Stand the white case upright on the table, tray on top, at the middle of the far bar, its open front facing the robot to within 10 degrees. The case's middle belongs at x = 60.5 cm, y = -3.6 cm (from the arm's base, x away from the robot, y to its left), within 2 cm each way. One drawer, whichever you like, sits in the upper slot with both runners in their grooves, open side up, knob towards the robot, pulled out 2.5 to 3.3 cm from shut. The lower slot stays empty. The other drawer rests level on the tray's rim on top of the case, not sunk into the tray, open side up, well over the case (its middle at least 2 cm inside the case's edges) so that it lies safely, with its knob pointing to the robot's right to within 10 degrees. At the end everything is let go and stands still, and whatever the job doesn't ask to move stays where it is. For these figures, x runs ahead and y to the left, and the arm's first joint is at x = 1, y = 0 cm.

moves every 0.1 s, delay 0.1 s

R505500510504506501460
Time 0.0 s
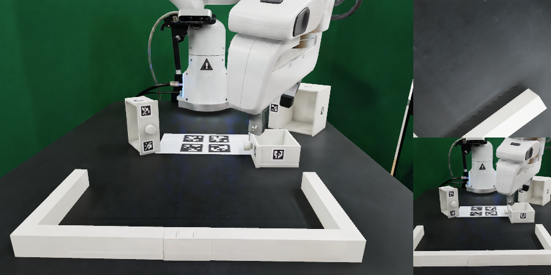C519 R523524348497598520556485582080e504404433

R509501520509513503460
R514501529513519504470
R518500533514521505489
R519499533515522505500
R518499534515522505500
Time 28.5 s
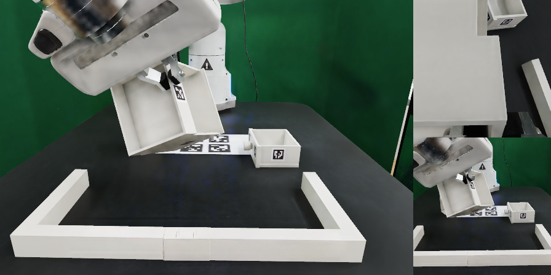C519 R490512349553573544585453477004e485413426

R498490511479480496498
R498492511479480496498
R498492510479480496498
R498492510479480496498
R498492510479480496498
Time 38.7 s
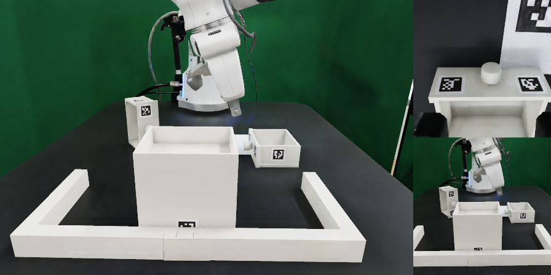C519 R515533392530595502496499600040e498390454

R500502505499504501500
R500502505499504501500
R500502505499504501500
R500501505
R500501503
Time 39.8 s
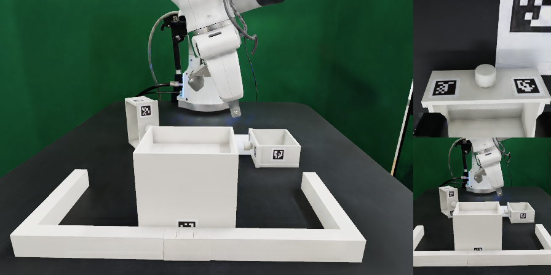C519 R515534394530596501500500600040e499391453

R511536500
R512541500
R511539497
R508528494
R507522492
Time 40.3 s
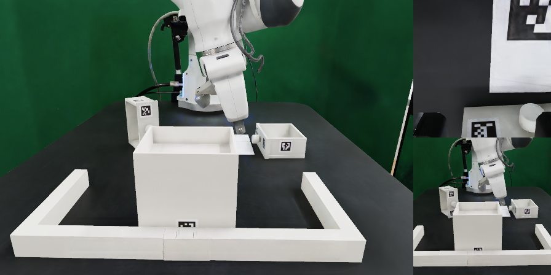C519 R518545396528596501500499600040e496397443

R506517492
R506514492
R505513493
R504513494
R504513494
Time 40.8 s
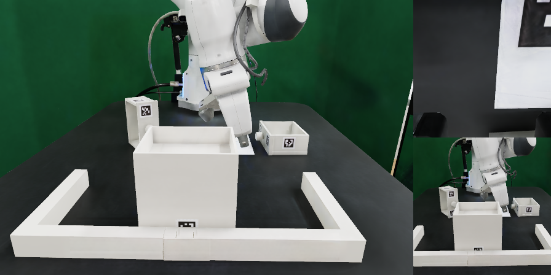C519 R520550395528596501500499600040e493402436

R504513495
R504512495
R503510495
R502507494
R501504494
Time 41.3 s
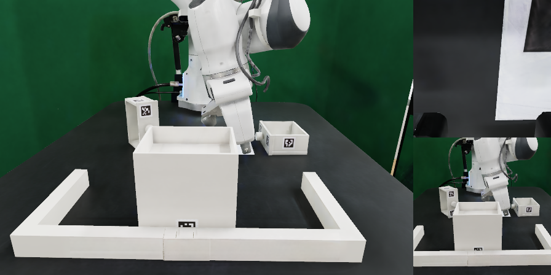C519 R521553395528596501500499600040e492404433

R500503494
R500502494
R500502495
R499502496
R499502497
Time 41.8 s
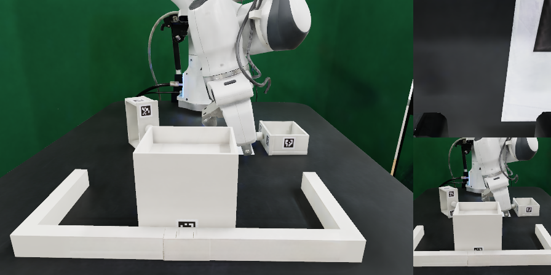C519 R521554394529596501499500600040e492405432

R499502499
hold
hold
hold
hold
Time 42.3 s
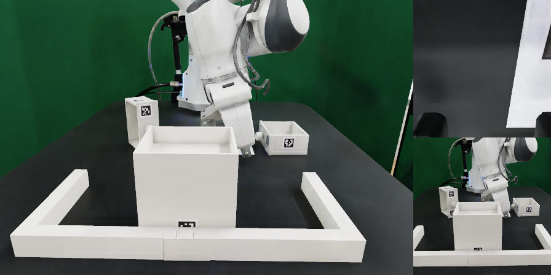C519 R521554394530595501499500600040e490406432

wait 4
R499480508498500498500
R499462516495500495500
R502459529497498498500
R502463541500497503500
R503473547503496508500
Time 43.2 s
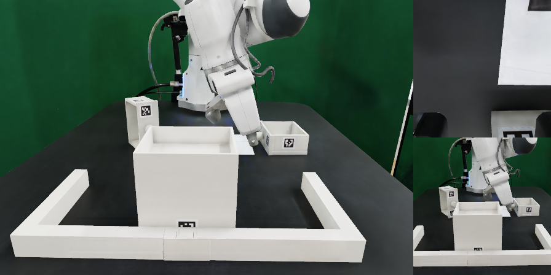C519 R524547397536593498499503600040e487402437

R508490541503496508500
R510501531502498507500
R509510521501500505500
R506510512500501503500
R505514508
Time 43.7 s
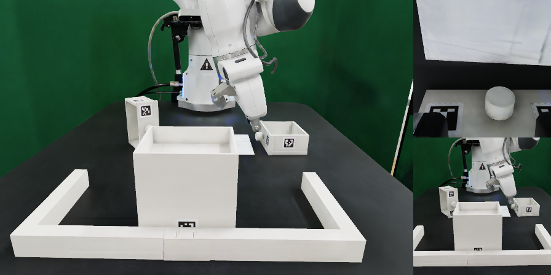C519 R527546407530595501494501600040e491398441

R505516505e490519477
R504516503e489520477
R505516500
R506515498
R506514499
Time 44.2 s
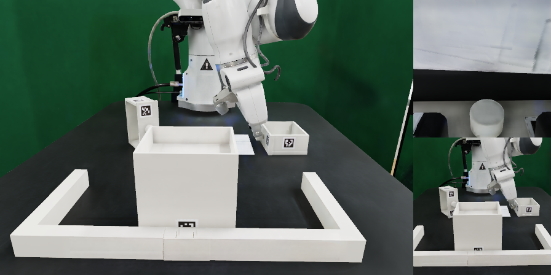C519 R528550409530595501496500600040e487404435

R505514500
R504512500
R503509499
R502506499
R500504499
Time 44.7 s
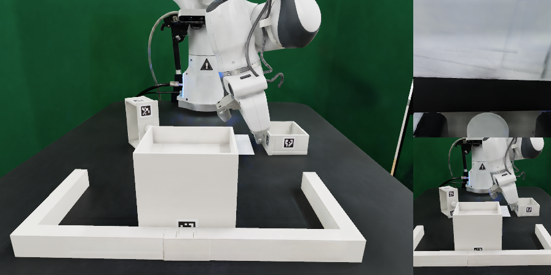C519 R530553409530595501496500600040e485409430

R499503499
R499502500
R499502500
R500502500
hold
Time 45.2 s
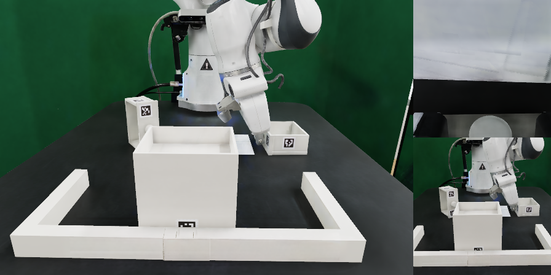C519 R530554409530596501496500600040e484409429

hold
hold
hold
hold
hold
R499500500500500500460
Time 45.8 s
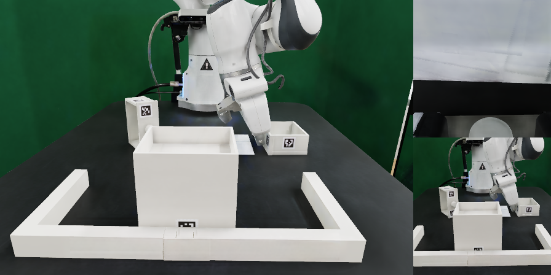C519 R530554409530596501496500600040e484410429

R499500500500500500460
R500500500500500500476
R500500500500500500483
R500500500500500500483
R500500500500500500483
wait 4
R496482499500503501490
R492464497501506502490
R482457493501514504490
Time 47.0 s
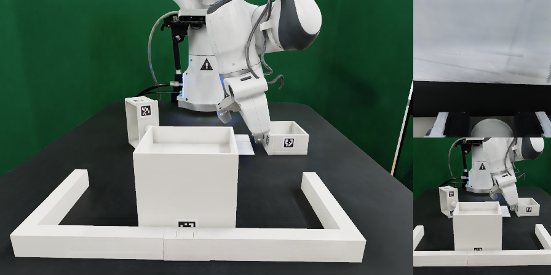C519 R530554409530595501497500600018e485408431

R473451489499520508490
R469449489498523510490
R469453492499525509490
R472459494500526507490
R474464494500526506490
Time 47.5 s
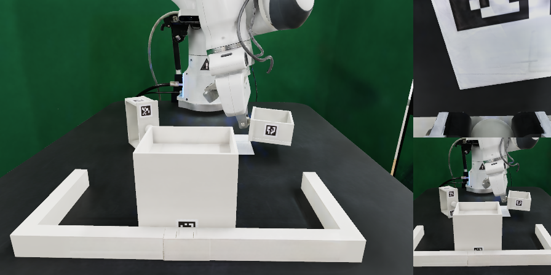C519 R519541402521597494525500597018e498395446

R479469494500527504490
R483471494500527503490
R488474494500527501490
R491475493500527500490
R494476493499527499490
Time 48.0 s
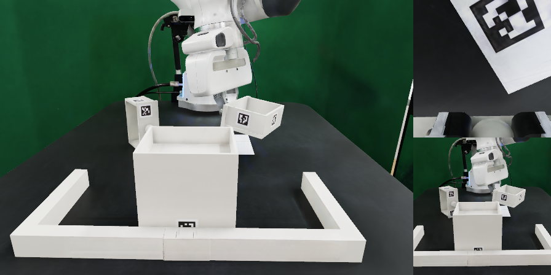C519 R512535397515598489553502585018e502390455

R496477493499527498490
R497477492499527498490
R497477490499527498490
R496478488498527499490
R496480486498527499490
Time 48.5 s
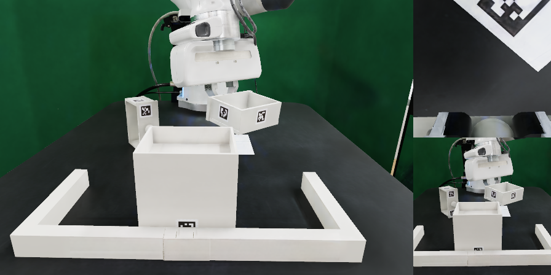C519 R509530393512598484581500559018e502389458

R495486482496527499490
R494493478495527499490
R494505471494525499490
R494518466493523499490
R496526466494519499490
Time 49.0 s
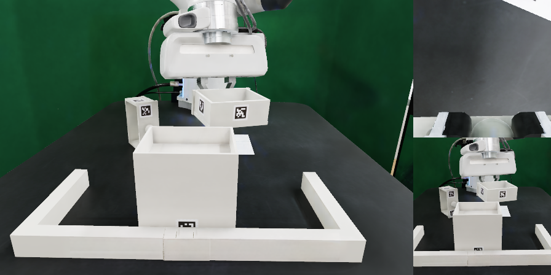C519 R505528386505597475595503531018e501391454

R490532474496518498490
R484532482498517497490
R481526488499516496490
R482519491499514496490
R487511492498511497490
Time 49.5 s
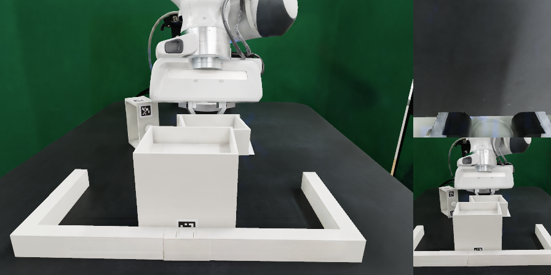C519 R500539380501596472599503516018e494398440

R493505489498508498490
R497501488499506498490
R499499487499505498490
R498498487499504498490
R497499488500504498490
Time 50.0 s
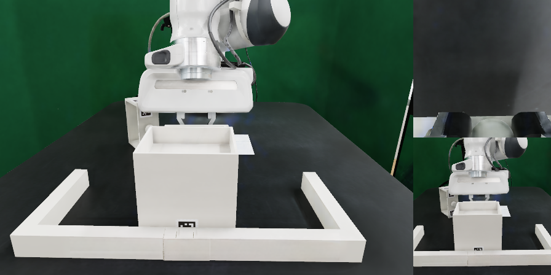C519 R496542377501596471600502509018e489402436

R497500489500504498490
R498500491501504498490
R501500493501503498490
R503499495501503499490
R504498496
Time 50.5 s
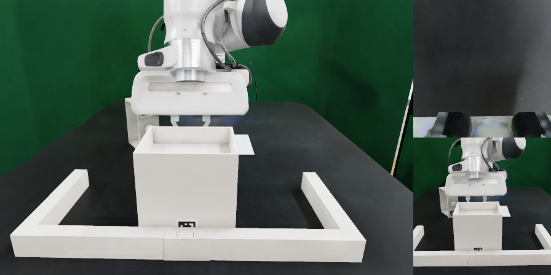C519 R494543375501596471600501507018e489403435

R505497497
R505497497
R504497497
R502497498
R500497500
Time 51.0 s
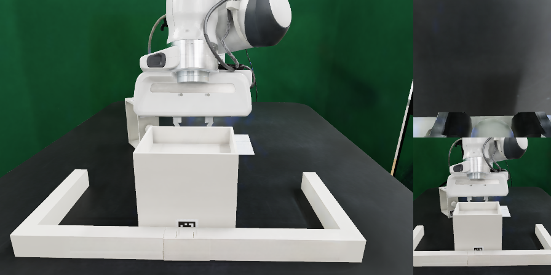C519 R495543374501596471600500505018e490403435

R499497501
R499497501
R499497501
R499497501
R500497501
R500497501
R500497501
R500498502
R500499502
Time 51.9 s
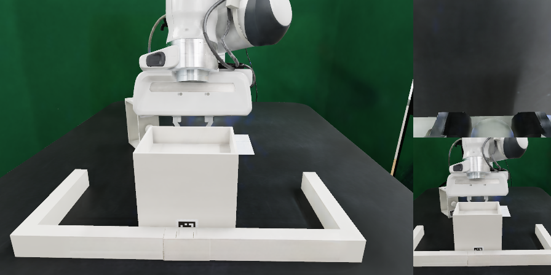C519 R495542374501596471600500504018e491403435

R500500503
R500500503
R500500503
R500500502
hold
hold
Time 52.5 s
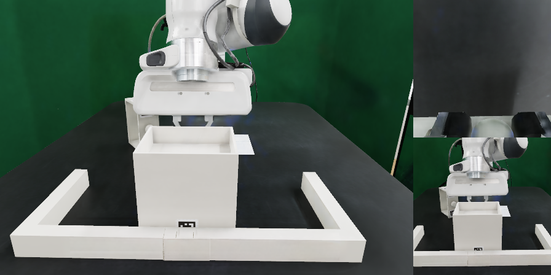C519 R495542374501596472600500505018e491402435

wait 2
R500500496
R500499493
R500499491
R500499488e503501498
R500499487
R500499486
R499499486
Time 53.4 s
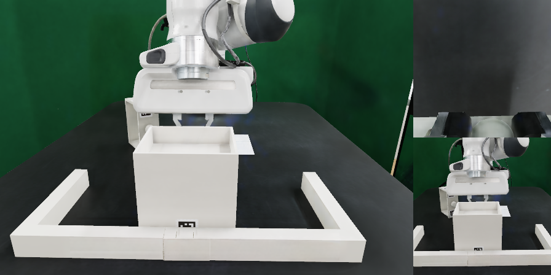C519 R495541373501596471600500503018e493402436

R498500488
R498500489e500502498
R497501490e499502498
R497501490e497502497
R496501490
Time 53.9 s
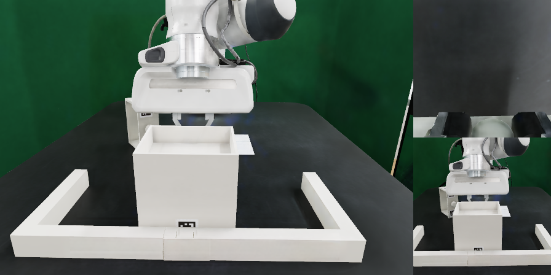C519 R495541371501596472600500504018e495402436

R497501492e496503497
R497501493
R498502492e496504496
R499502492
R500503492499500500490
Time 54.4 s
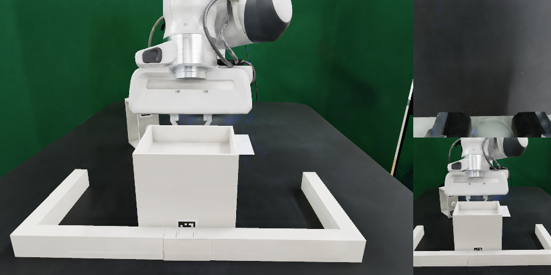C519 R494541370501596472600500504018e495402436

R501503491499501500490
R502504490499502500490
R503504488499502500490
R503504487499503500490
R503505486500503500490
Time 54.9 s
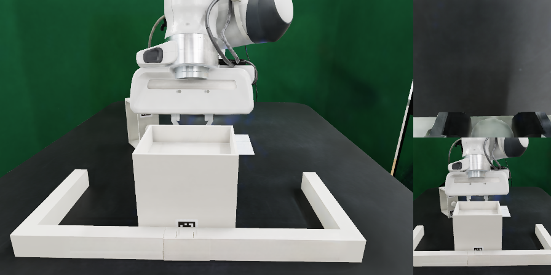C519 R495541369501596471600500502018e496402436

R502505488
R501505489
R500505490
R499504490
R499504489
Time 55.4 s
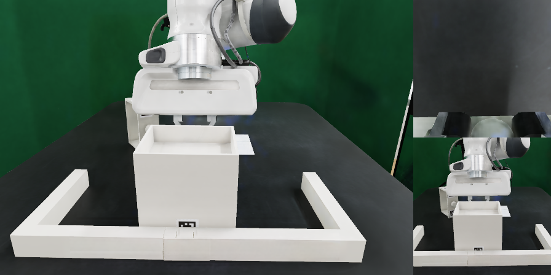C519 R496541368500596472600500500018e498402435

R499504490
R499504489
R499504490
R500504491
R500507498
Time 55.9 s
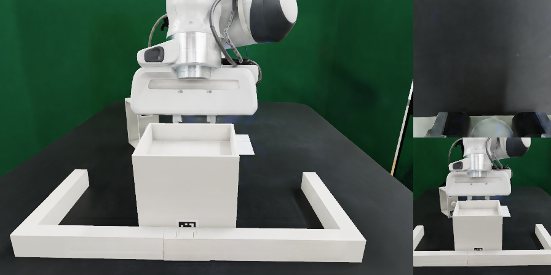C519 R496540365501596470600499499018e498402435

R500507503
R500505505
R499502504
R499501504
R499501504
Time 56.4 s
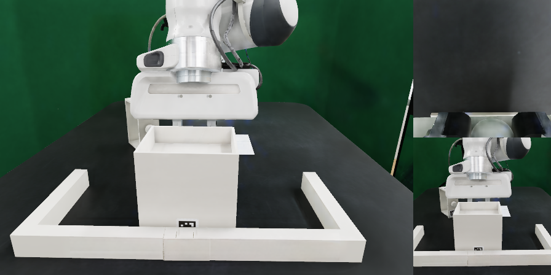C519 R496542365500596471600499499018e498404433

R499501504
R499501504
R499501504
R499501504
R500501504
R500500503
R500500502
hold
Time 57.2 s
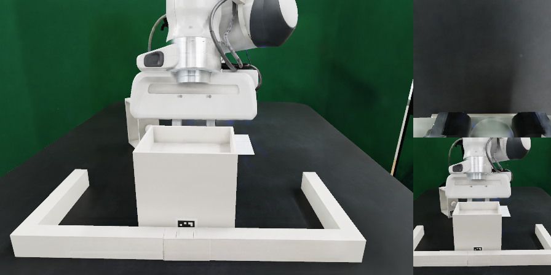C519 R496542365500596471600500499018e498404433

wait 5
R501499496500501500490
R502499491
R502499490
R502499487
R502498484
R502498482
R502498480
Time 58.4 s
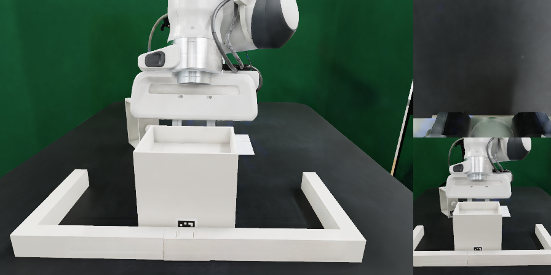C519 R496542365499596472600501500018e500404433

R502498478
R502498476
R502498479
R502498481
R501498484
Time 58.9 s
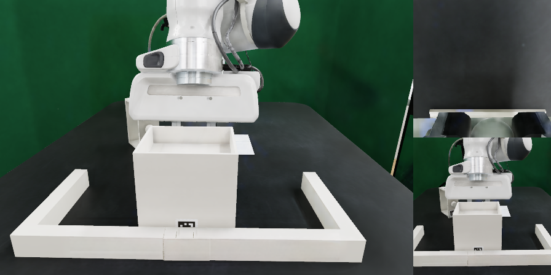C519 R496542362499596472600501500018e501404433

R501498486
R501498486
R501498486
R501498488
R501499491
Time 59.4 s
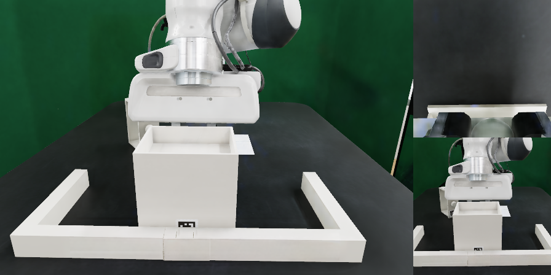C519 R496542360499596472600500499018e502405432

R501499495
R501499498
hold
hold
hold
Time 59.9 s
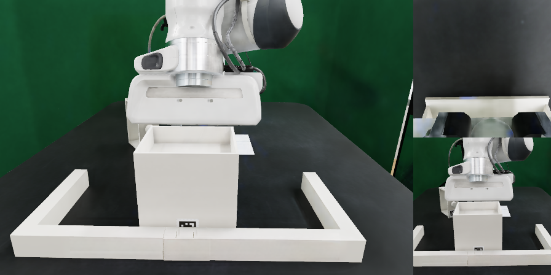C519 R496542358500596471600500498018e502405431

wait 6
R500498501501500500517
R500498501501500500517
R500498501501500500512
R501499501
R500499502
hold
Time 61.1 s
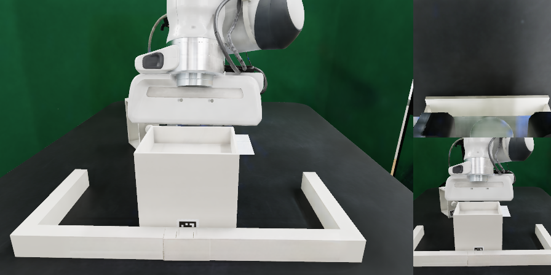C519 R496542358499596472600500498033e504404432

R499481511
R499465520
R493453518498493498500
R487448513497486495500
R478453506496479493500
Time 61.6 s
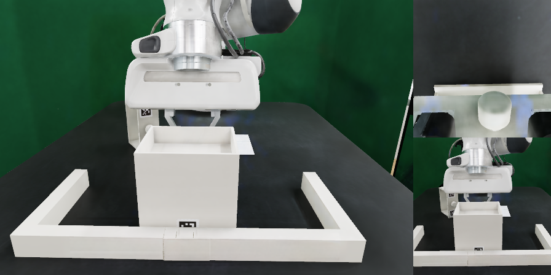C519 R496532360503596471600498502033e502399439

R468462500495475493500
R464473499494474493500
R467483499494474493500
R472490499494473493500
R475494499493473493500
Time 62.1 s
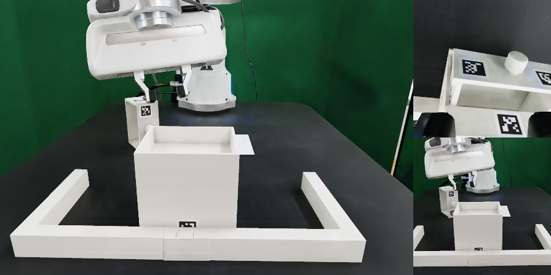C519 R484520361523592470594488533033e493392451

R476496501493474493500
R475497502493474493500
R474497503493474492500
R472498504493474492500
R470500505493474493500
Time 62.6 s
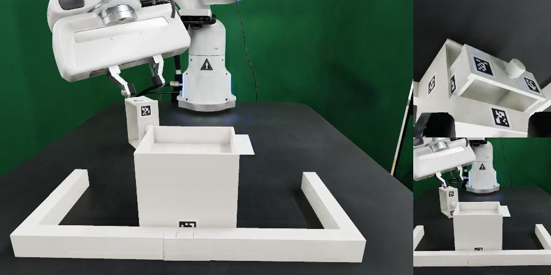C519 R477517363543586473576481562033e486392453

R468503506494473494500
R467506508494473494500
R467510509495473494500
R466514511495473493500
R466517513495473493500
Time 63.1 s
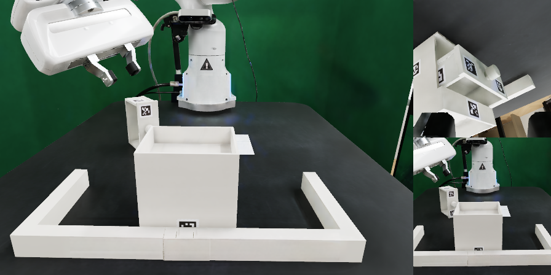C519 R468514368559579484550481585033e480394454

R466518515494473492500
R465519516494473492500
R465519517494473492500
R465519518494473492500
R465519518494473492500
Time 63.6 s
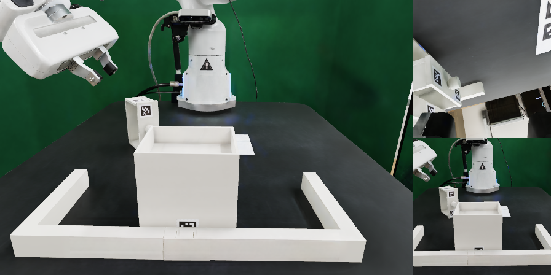C519 R458515376570572500517484597033e471398451

R465519519494473492500
R465520520494473492500
R466521522494473492500
R469523525494473492500
R472525529494473492500
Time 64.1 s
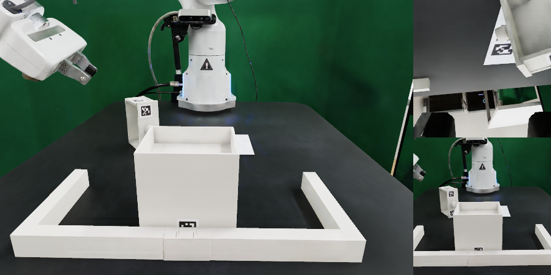C519 R449517386574565519483491598033e464403449

R477527533495474492500
R481527534495477492500
R485526530495481493500
R491525525496485495500
R495524520497489496500
